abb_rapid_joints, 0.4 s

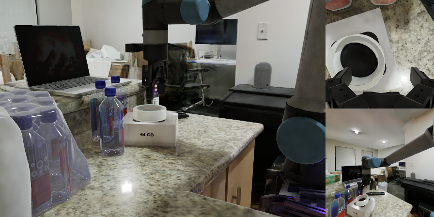R joints -202 -94 113 -109 -90 -11, 458 -41 129, 0 0 -100, -19 -98 0, 85. Camera 246 921 325, 19 -95 -24, -98 -19 0
MoveAbsJ [-202.2,-94.1,112.8,-108.6,-89.9,-11.2], vmax, fine, tool0;
g_MoveTo 84.8;

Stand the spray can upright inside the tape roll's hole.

MoveAbsJ [-202.3,-95.5,108.5,-103.0,-90.0,-11.2], vmax, fine, tool0;
g_MoveTo 85.0;
